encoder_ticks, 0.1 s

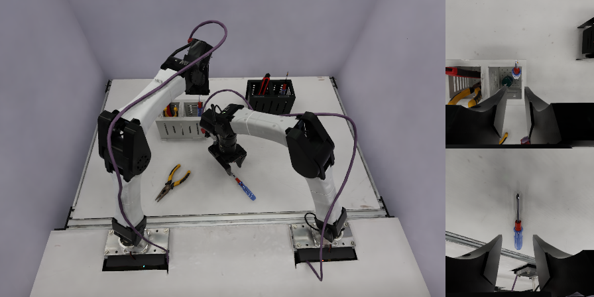R joints 47 123 96 -63 1 17, 235 -18 67, -1 0 -100, 59 -81 0, 45. L joints -29 113 111 -45 -18 -16, 468 102 227, 70 -2 -72, -3 -100 0, 24. Camera -172 47 858, 53 -3 -85, -3 -100 2
2588,3443,3140,1330,2060,2244,45,1720,3338,3312,1534,1845,1864,24

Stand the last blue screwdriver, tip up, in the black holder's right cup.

2585,3489,3112,1404,2061,2240,30,1720,3338,3312,1534,1845,1864,24
